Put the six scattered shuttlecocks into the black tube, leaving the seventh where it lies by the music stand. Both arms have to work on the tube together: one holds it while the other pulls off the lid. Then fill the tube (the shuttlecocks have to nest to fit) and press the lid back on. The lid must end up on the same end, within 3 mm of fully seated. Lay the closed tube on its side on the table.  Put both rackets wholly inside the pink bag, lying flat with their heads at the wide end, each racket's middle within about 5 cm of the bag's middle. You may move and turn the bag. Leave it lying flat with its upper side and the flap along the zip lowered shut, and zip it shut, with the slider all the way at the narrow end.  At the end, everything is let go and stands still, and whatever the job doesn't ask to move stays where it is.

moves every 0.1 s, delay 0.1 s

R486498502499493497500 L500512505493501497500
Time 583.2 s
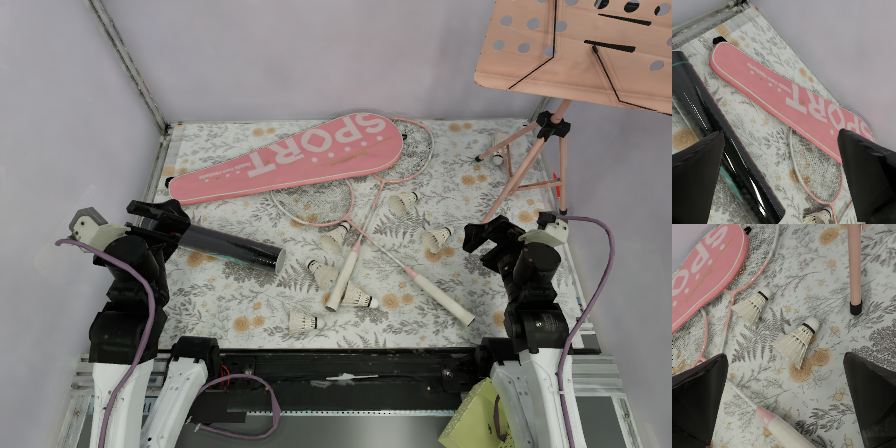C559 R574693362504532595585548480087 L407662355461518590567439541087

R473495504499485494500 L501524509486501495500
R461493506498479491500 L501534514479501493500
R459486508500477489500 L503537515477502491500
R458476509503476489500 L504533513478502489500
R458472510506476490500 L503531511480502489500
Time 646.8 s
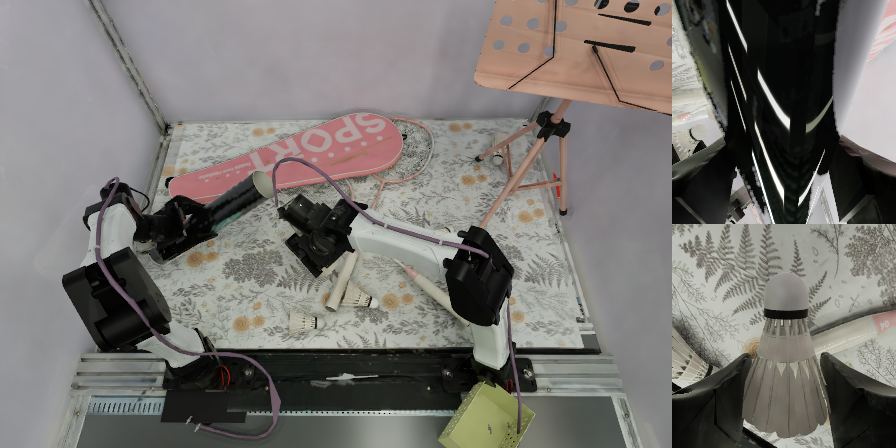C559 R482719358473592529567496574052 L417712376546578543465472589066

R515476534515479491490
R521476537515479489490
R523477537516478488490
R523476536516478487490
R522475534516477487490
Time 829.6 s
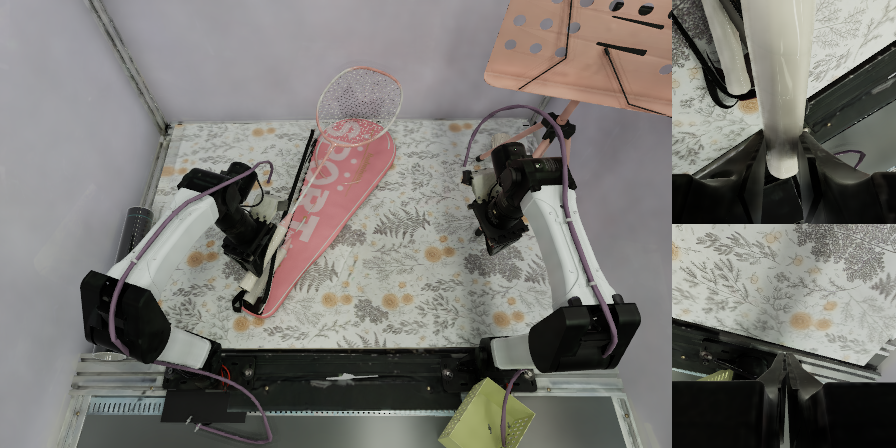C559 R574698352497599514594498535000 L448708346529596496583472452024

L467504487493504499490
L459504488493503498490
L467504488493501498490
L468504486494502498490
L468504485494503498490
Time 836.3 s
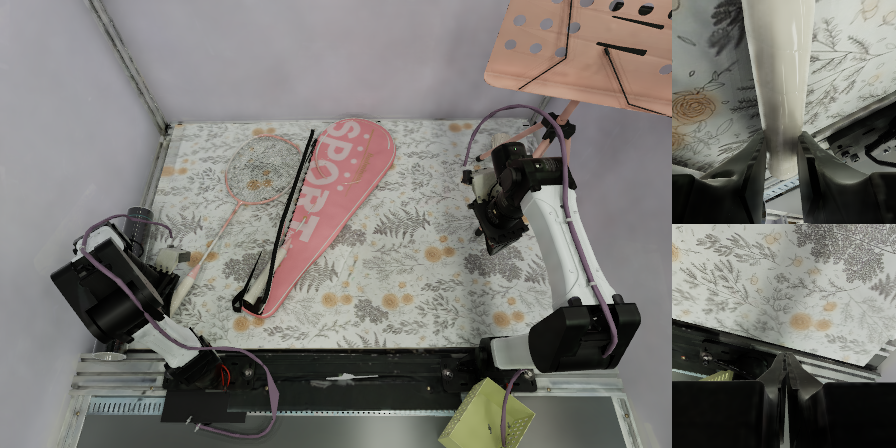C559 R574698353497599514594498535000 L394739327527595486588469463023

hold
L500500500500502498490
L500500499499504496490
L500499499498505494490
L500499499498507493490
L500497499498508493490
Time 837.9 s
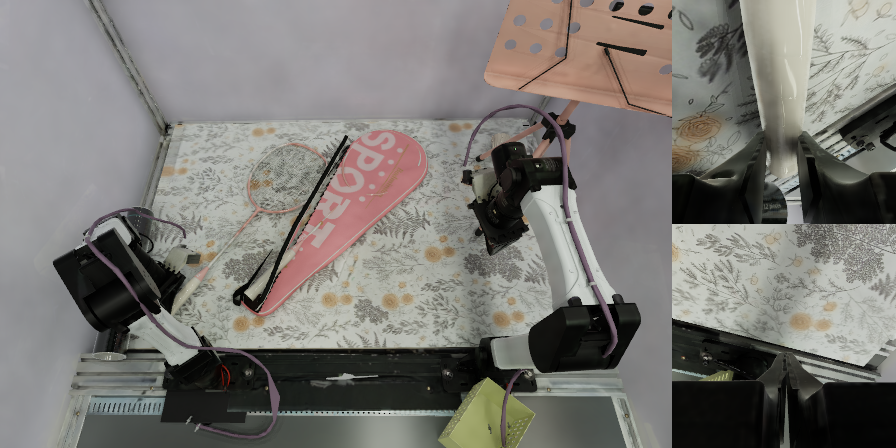C559 R574698353497599514594498535000 L394740329526594477579465449023

L525496510500507494490
L526496508500504494490
L527496508500502494490
L528496507500500494490
L530496507500499494490
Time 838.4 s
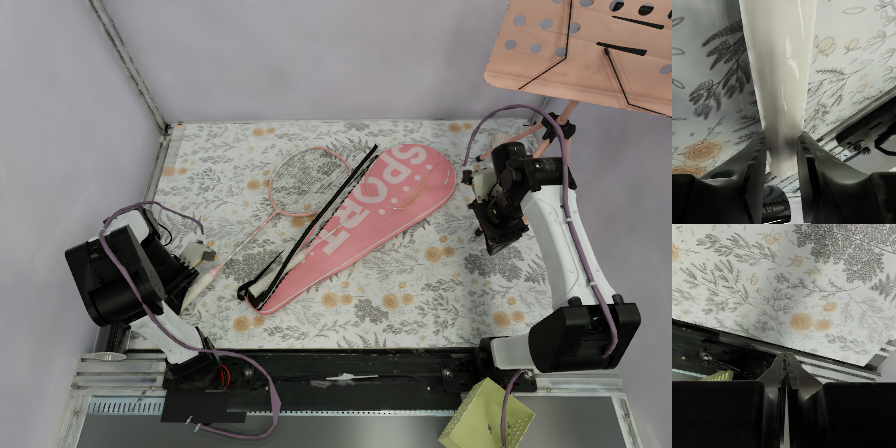C559 R574698353497599514594498535000 L400740332523594473573466442023

L531497507500498494490
L531497507501497494490
L531497507501496493490
L531497507501496493490
L531497508502496494490
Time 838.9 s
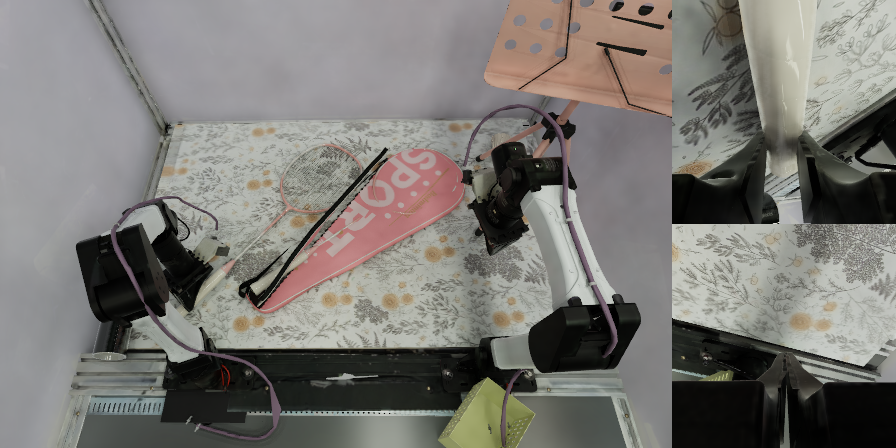C559 R574698353497599514594498535000 L408739335522593472573465442023

L532498509502496494490
R490505509500504502500 L529498508502496494490
R479510519500508503500 L526498508502495494490
R471514527500511504500 L524498508502494494490
R465518533500512504500 L524498509502494494490
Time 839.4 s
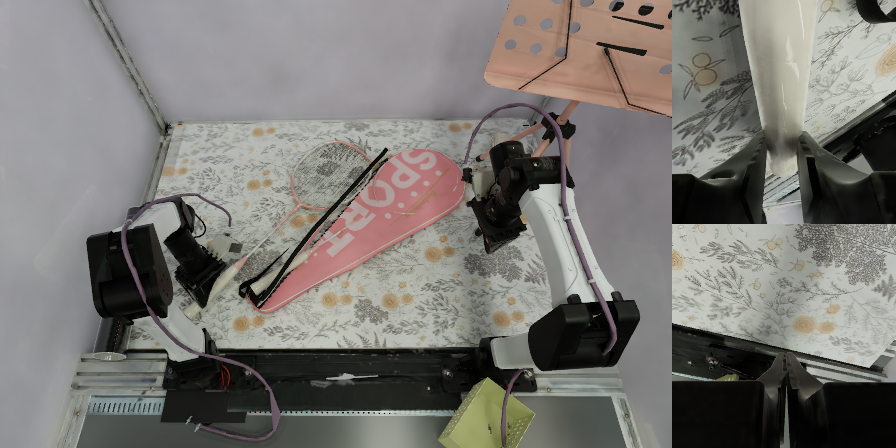C559 R570699356497599514595499530000 L416739337523593472573464442023

R464518535500514504500 L524498510502495494490
R465516535501515504500 L524498511502495494490
R465515535501516504500 L523498514502495494490
R464516534501516505500 L523498516502495494490
R465516533501516505500 L522498518502495494490
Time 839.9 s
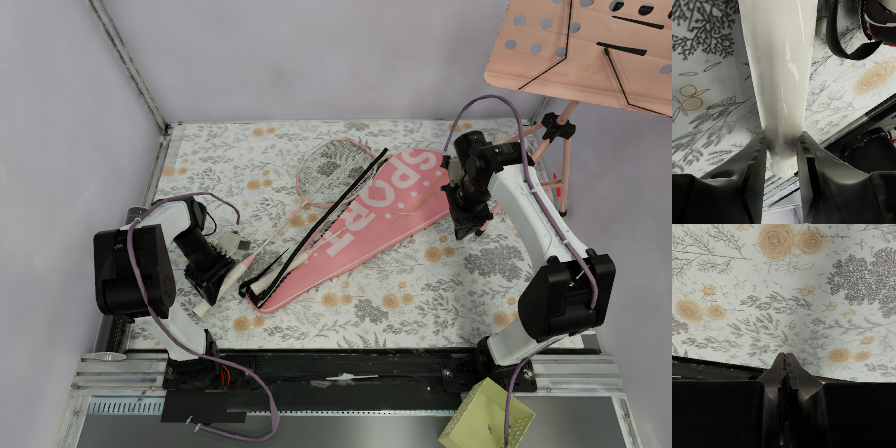C559 R559705366495599514598503517000 L420739339523593472574464443023

R464517533501515505500 L522497520503496494490
R463517534501515504500 L522497522502496494490
R463517533501515504500 L522497523502496494490
R463518533501515504500 L523498523502496494490
R464518533500516504500 L523497522502496493490
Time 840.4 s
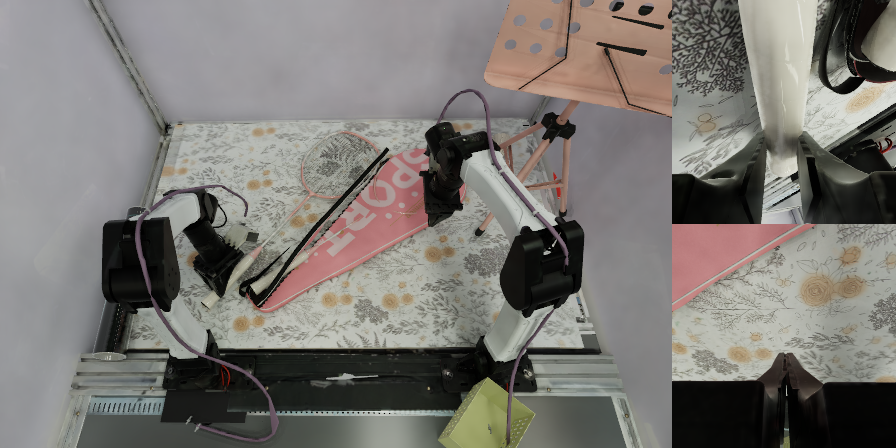C559 R546711379492598515600509499000 L425740345523593473575465444023

R466517532500515504500 L522497521502496493490
R465518533500515504500 L524497520502496493490
R465519531500515504500 L527497518502495493490
R465519530500515503500 L529496517502494493490
R464519530500515503500 L530497511502493492490
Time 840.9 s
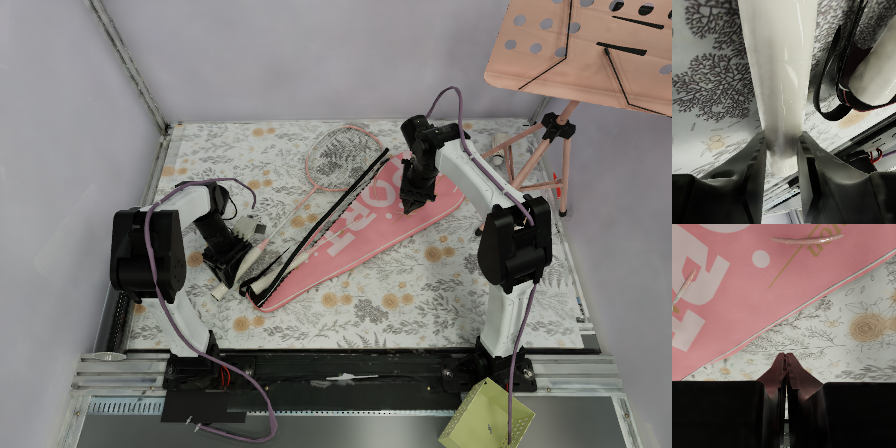C559 R535717390490598517598513483000 L429740349522594473577466445023

R464519530500515503500 L531497506502493492490
R466519530500514503500 L531497502502492492490
R468519528499514502500 L529498500502492492490
R471519525499513502500 L527497498502493492490
R475517520499512501500 L523495497502493493490
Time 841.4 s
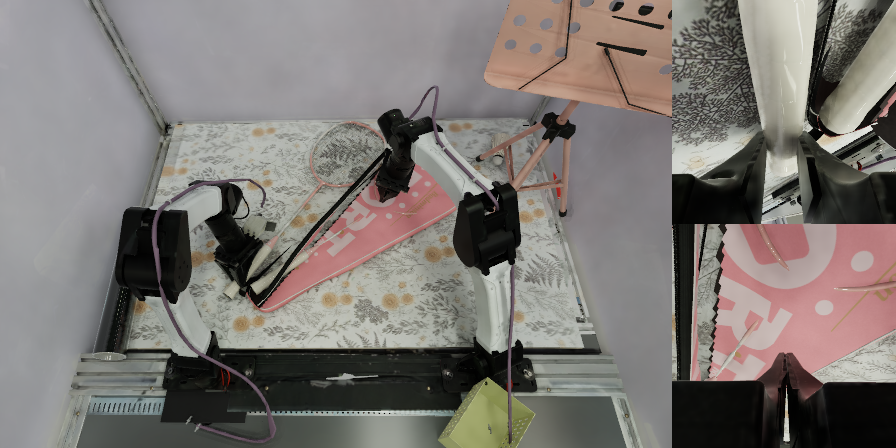C559 R522722402487597520593519468000 L436741350524594474579466449023

R480516513498510500500 L520494498503494493490
R484514509498508499500 L518493498503494493490
R490511503497505498500 L519494498503494493490
R496511498497503497500 L520494498503494493490
R499510494497501497500 L522494497503495493490
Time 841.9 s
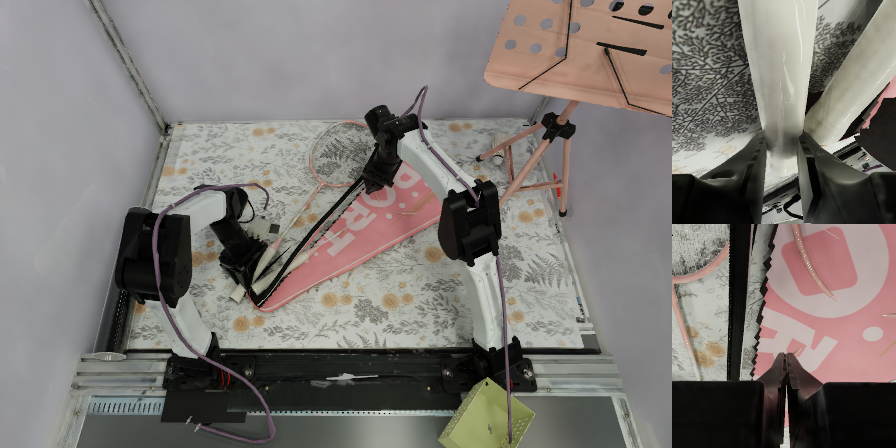C559 R515725409485596522588523459000 L439741348525594476581466452023

R500509494497501497500 L521493497502495493490
R500509494497500497500 L520494497502496492490
R500509494497500497500 L520495497502496492490
R500509495497500497500 L519496497502497492490
R500508496498500498500 L518496498502497492490
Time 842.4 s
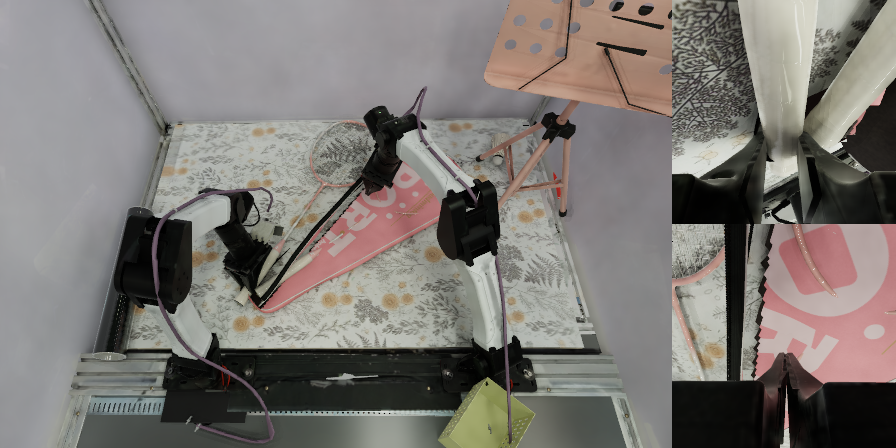C559 R515726408486597521588521457000 L442741347525594477582467453023

R500504498 L516496500502498492490
L514496501502498492490
L513496502502498492490
L513496502502498492490
L513496502502498492490
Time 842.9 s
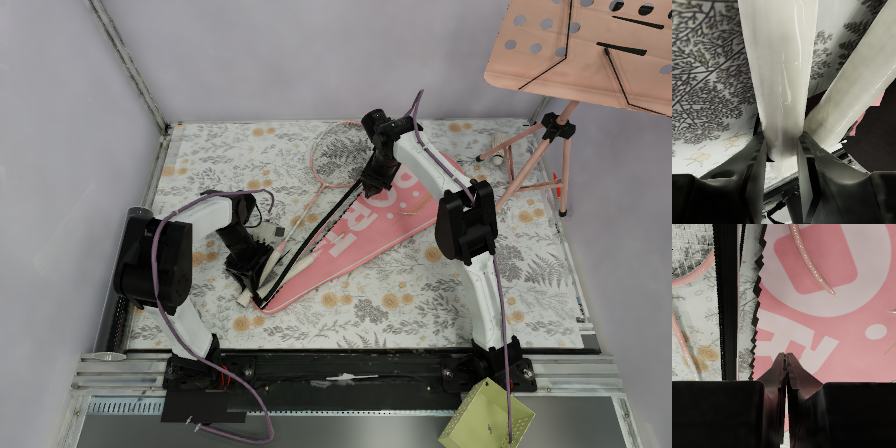C559 R515727407488597519588519457000 L443741346525594477583467454023

L513496502502499492490
L511496503502499493490
L509497503502500494490
L505497503502500496490
L502498502
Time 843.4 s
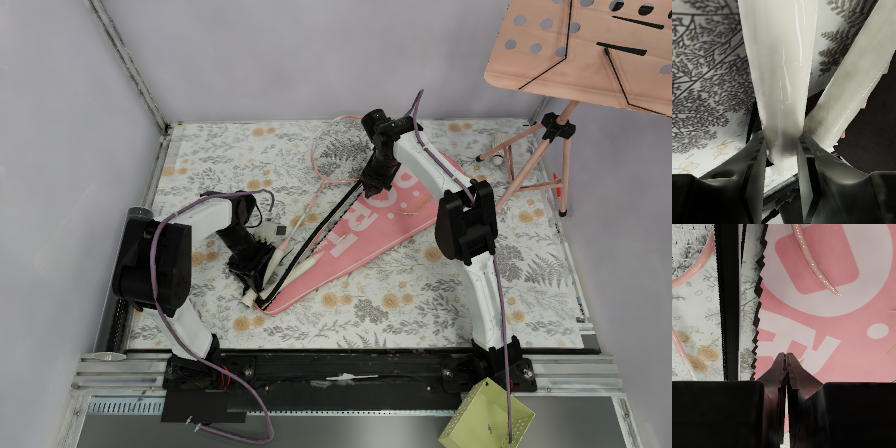C559 R515727407488597519588519457000 L447740346531593479581462455024

hold
hold
hold
hold
R509498488 L493498500500502501490
R519497477 L488496500500503501490
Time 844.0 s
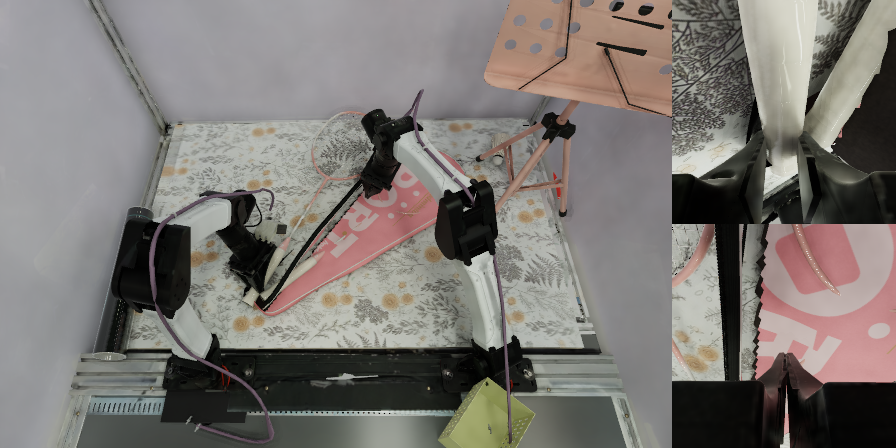C559 R515728407488597519588519457000 L447740347532592479581462455024

R525494469 L484494499500504501490
R526483473503503501500 L480492500500505501490
R526478480504506502500 L478491501500505502490
R526484482502508502500 L478490502500505502490
R528493478497512500500 L471491503501506502490
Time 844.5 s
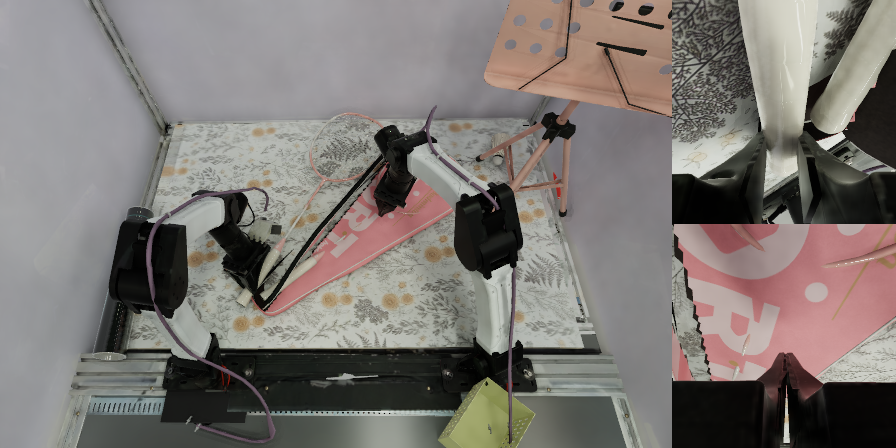C559 R524728393491599513587514454000 L443739346533592478579460453023

R530500475494516498500 L463493504501507503490
R531501472492519497500 L457495503501508503490
R533501468490521496500 L454495503501509504490
R534503468490522496500 L454496502500510504490
R534507467489522496500 L453497500499511504490
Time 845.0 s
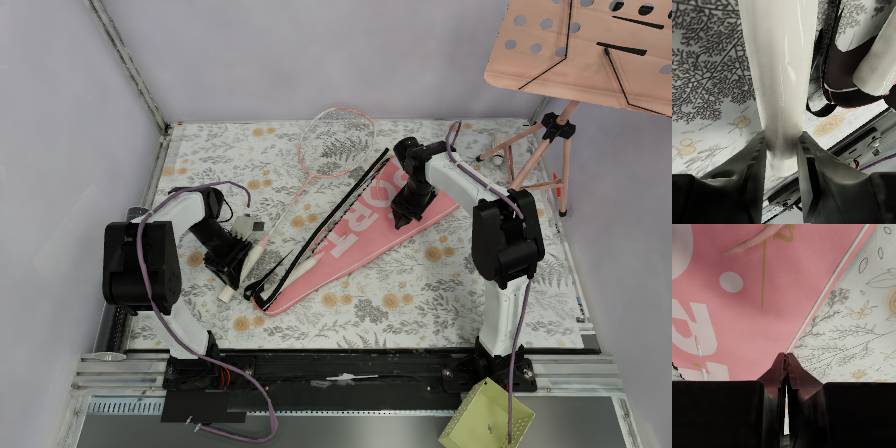C559 R535730382496600505577506437000 L432737348533592480577461450023

R525518475491516497500 L453498499497511503490
R515526485494511498500 L454500497496511503490
R506521494498506499500 L466501495495509503490
R501519501500503499500 L469500494495509502490
R500517505 L472499494495509502490
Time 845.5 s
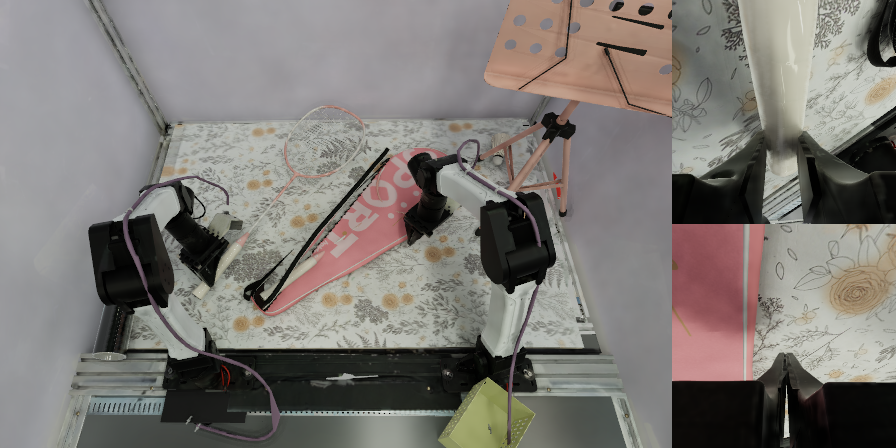C559 R542736374499600496566498425000 L418736349531593480574464444024

R500519504 L471499496495507502490
R501519501 L476500495495506502490
R501515499 L480500494494505502490
R502511497 L482500493494504501490
R502510496 L482500494494503501490
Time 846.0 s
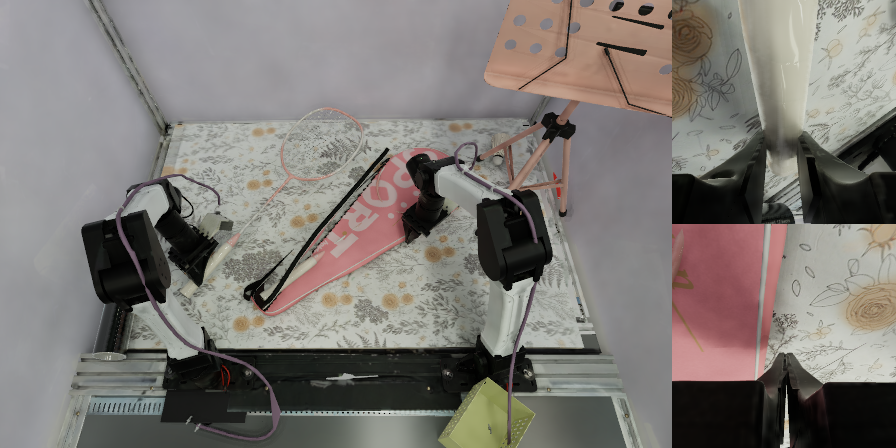C559 R541739377498600499566500425000 L411736350529593480572465440024

R503509495 L483500494494503501490
R503509495 L484500494494503502490
R503509495 L485500493493503501490
R502506497 L485500493493502501490
R501503498 L488500492493502501490
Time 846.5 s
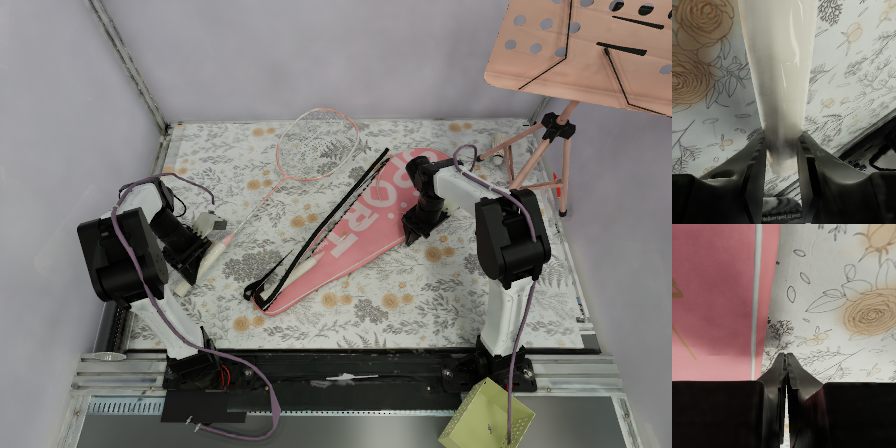C559 R542741376500600496565497424000 L406736351529593480572465440024

L491499492494502501490
L494499492494503501490
L494499492494502501490
L494499492494502501490
L494499492494502501490
